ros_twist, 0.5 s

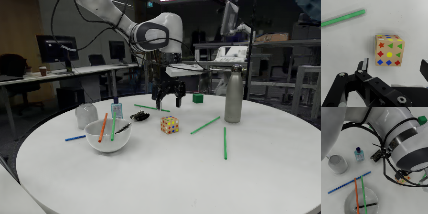R 661 -109 96, -1 1 -100, -94 33 1, 84. Camera 54 -564 326, 74 61 -28, 63 -78 -2

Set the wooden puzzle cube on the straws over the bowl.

twist: {linear: {x: 0.001, y: 0.002, z: -0.094}, angular: {x: -0.01, y: -0.01, z: -0.03}}
gripper: {position: 0.084}
